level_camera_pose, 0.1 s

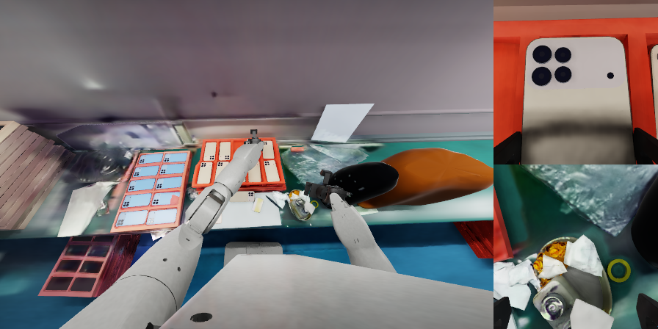R 356 688 249, 12 88 46, 96 0 -26, 89. L 42 765 590, -2 82 57, 100 1 2, 79. Base. Head 0 60. Camera 928, 0 86 51, 100 0 0
R589672312512588546596500474089 L511691398498582557600501502079 B500500500 E500500

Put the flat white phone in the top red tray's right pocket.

R589672312513588546596500474089 L511692399501583556600499500063
